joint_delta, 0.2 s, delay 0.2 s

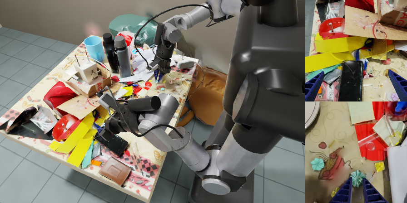R joints -52 -63 61 -96 -79 56 -119, 388 -196 17, 12 34 -93, 94 -34 0, 18. L joints -9 9 7 -138 14 84 92, 439 219 179, 80 -12 -59, -15 -99 0, 103. Camera 144 491 746, 23 -57 -79, -93 -36 -1

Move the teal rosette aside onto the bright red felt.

R502500500501502497499488 L500500500500500500500499
